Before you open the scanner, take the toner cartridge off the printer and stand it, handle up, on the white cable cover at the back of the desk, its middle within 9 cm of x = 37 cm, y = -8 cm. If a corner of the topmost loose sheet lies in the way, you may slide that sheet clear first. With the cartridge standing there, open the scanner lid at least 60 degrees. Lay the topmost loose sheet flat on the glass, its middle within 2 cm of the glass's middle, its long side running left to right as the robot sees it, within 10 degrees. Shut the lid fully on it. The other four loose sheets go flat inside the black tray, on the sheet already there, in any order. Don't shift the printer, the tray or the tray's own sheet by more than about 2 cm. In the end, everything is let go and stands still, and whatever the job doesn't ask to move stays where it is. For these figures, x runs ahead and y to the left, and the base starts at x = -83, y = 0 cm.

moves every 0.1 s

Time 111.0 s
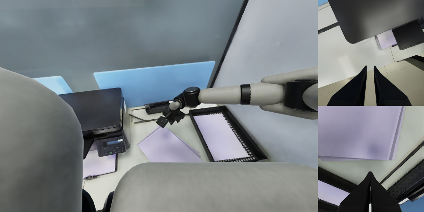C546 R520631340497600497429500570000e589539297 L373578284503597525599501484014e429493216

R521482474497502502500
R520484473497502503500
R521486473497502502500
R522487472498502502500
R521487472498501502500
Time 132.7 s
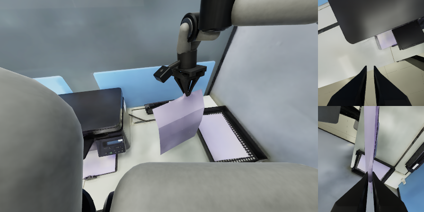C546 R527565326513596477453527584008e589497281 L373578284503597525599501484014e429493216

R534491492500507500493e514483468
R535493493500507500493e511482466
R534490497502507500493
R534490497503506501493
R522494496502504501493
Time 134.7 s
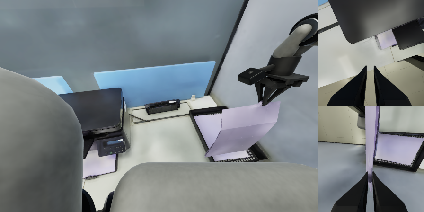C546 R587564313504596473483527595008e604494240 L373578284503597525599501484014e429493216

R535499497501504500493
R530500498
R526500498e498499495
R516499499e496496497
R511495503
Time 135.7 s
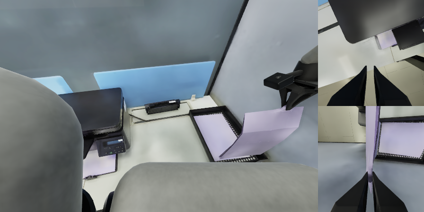C546 R604567310504596472486528595008e605495235 L373578284503597525599501484014e429493216

R508497503
R508497503e496495501
R506497503e495495501
R501494504
R496491507
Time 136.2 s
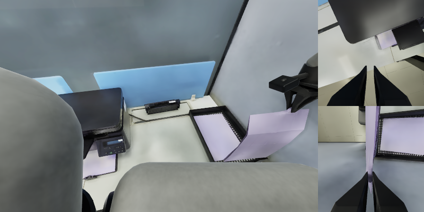C546 R608568310504596471487529595008e604495236 L373578284503597525599501484014e429493216

R496493505
R496494504
R496494504
R497495504
R498497502
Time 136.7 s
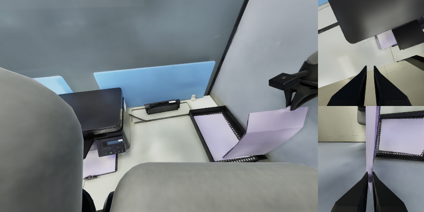C546 R607567311504596473487527595008e604495236 L373578284503597525599501484014e429493216

R499498501
hold
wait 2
R498513502
R497527504
R496535506
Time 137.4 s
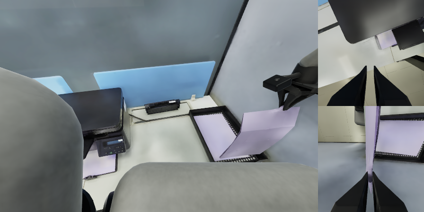C546 R606572313503597476486525596008e604495239 L373578284503597525599501484014e429493216

R498538506
R498533515
R499530521
R501520515
R498518517500500499493
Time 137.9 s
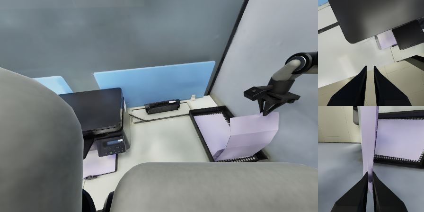C546 R604586321503596474485526595008e604497252 L373578284503597525599501484014e429493216

R499521523502501500493
R499520519
R498523516501500500493
R498524522503500500493
R499521520
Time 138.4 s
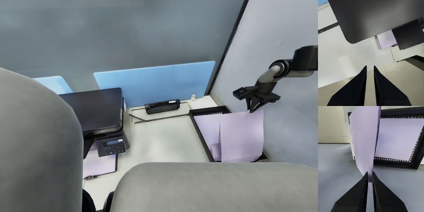C546 R602595332502598479485521597008e603501263 L373578284503597525599501484014e429493216

R498524518502500500493
R500526522504501500493
R500524519504500499493
R500526517503500499493
R500527521505500500493
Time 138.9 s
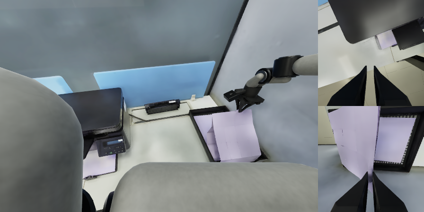C546 R601606343501599487486513598008e602507273 L373578284503597525599501484014e429493216

R501524518504500500493
R499526516503500500493
R499528521504500499493
R499525518504499499493
R498527516503499500493
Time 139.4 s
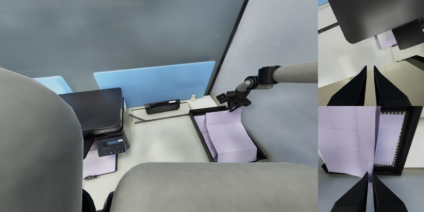C546 R600618353500600495487505599008e600516281 L373578284503597525599501484014e429493216

R499528520504500500493
R499526517504499500493
R496529513503498500493
R498530516503499500493
R499525513
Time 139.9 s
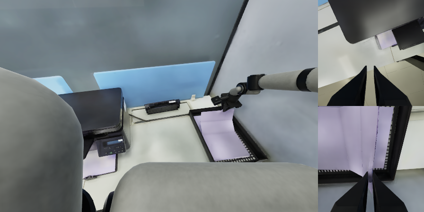C546 R599630363500600503487497599009e597526289 L373578284503597525599501484014e429493216

R496528512501499500493
R497530516502499500493e491530513
R497526511e493525510
R497529505500499500493
R500528508
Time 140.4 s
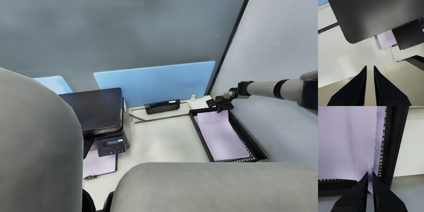C546 R598641371499600507487493599009e592538295 L373578284503597525599501484014e429493216

R499523508501499500493
R495521504
R497519503
R499517502500499499493
R499514499
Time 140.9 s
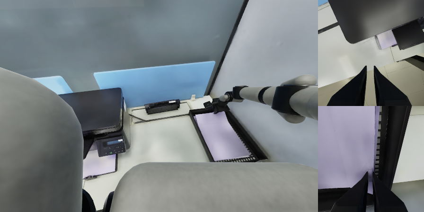C546 R597649375499600509487491599009e585546299 L373578284503597525599501484014e429493216

R499511499
R501510499
R501510499500499500493
R500511498
R500511498
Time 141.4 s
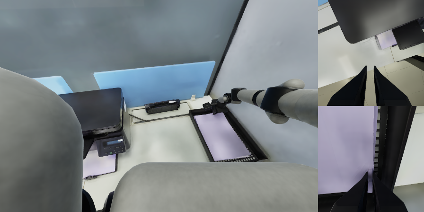C546 R597652377499599511487489599009e582550301 L373578284503597525599501484014e429493216

R500509498
R500507496
R501505495
R502503495
R502503495
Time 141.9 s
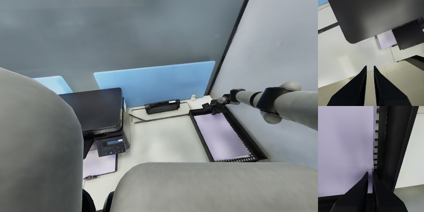C546 R597653377498599511487489598009e581551302 L373578284503597525599501484014e429493216

R502502496
R502502496
R501502497
R501501497
R501501498
hold
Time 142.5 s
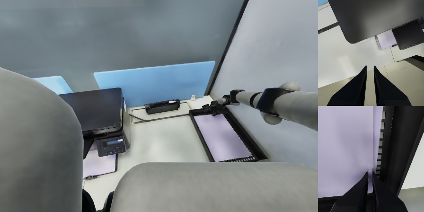C546 R597654376499600510486490599009e581552302 L373578284503597525599501484014e429493216

R500498501
hold
hold
R500498501
R500499501
R500499501501501500514
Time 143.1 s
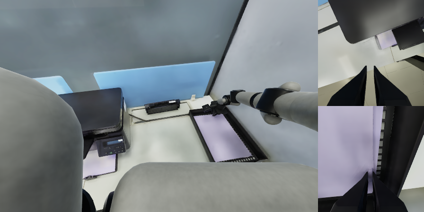C546 R597655376499600509486491599009e581552302 L373578284503597525599501484014e429493216

R500499500501500500509
R500499501500500500507
R500498502
hold
R500501498
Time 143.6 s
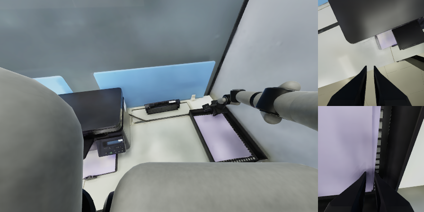C546 R598654376499599510486490598017e581551302 L373578284503597525599501484014e429493216

hold
hold
hold
hold
hold
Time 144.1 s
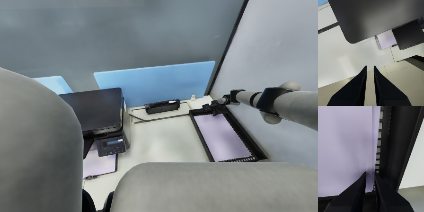C546 R597654376499599510486490599017e581550301 L373578284503597525599501484014e429493216

R500488497
R501476495
R503455499
R504439503504502500500
R505438489501502501505
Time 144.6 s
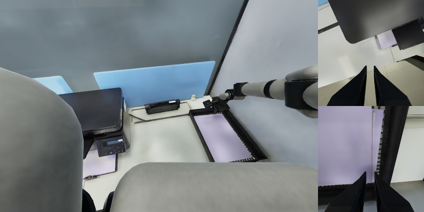C546 R594640372497600508484492598018e588537296 L373578284503597525599501484014e429493216

R504444475498502502505
R501449467496502503508e531453467
R499450466496502503505e527457464
R499450464496502504508
R499449464496502504505
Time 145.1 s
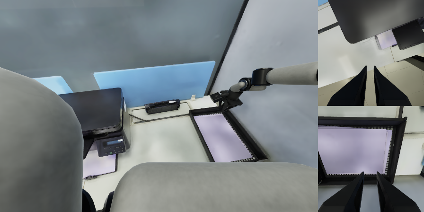C546 R590617355490600500484499599028e600516282 L373578284503597525599501484014e429493216

R502467479498502502500
R504486495
R502499499
R501501498
hold
hold
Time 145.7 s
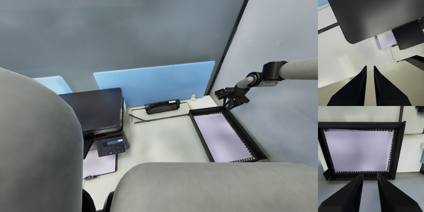C546 R591610352489599500485499599029e601511277 L373578284503597525599501484014e429493216

hold
hold
hold
hold
hold
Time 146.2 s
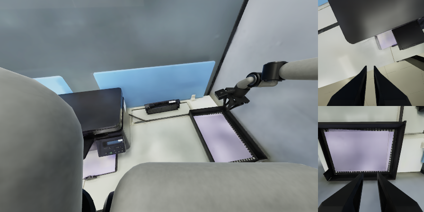C546 R591610351489599499486499599029e601511276 L373578284503597525599501484014e429493216

hold
hold
hold
hold
hold
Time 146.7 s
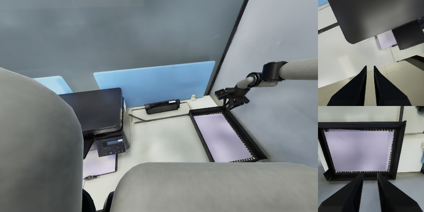C546 R591610351489599499486499599029e601511276 L373578284503597525599501484014e429493216

done
